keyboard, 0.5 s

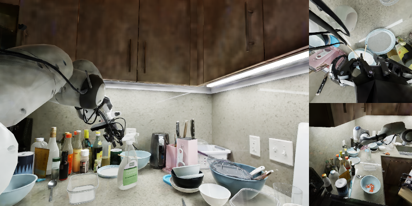R -225 199 957, 35 92 17, -90 28 34, 46. Camera 383, 0 -7 100, 100 -3 0

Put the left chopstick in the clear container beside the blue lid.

> d16 f42 w5
